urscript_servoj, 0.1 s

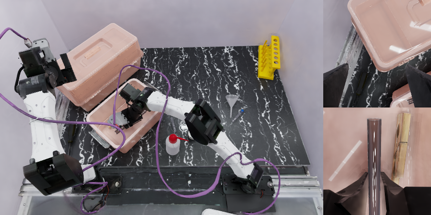R joints 56 143 123 -46 -27 -73, 276 196 28, -18 55 -81, 73 63 27, 18. L joints 20 74 82 -44 0 0, 335 428 297, 76 28 -59, 35 -94 0, 91. Camera -176 11 941, 50 3 -86, 1 -100 -3
servoj([0.9852, 2.4935, 2.1388, -0.7943, -0.4789, -1.2748]) # right
rq_move(204) # right
servoj([0.3546, 1.2835, 1.4239, -0.7693, 0.0009, -0.0025]) # left
rq_move(0) # left

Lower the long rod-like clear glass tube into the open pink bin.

servoj([0.9809, 2.4517, 2.1497, -0.8082, -0.4703, -1.2632]) # right
rq_move(223) # right
